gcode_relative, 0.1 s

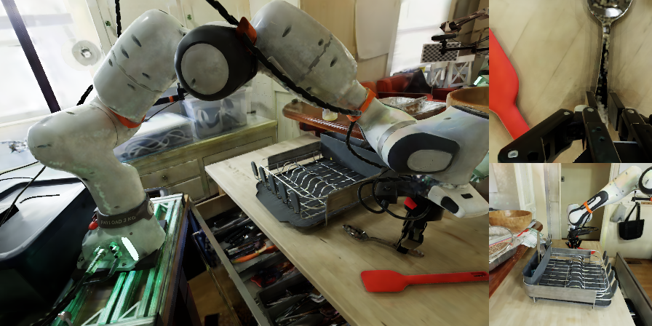R 679 -129 15, -14 11 -98, 63 78 0, 16. Camera 293 -541 503, 4 90 -43, 99 -10 -12

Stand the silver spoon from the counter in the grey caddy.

G91 G1 X0.1 Y-0.3 Z5.1 A0.0 B0.0 C0.0 S0.1
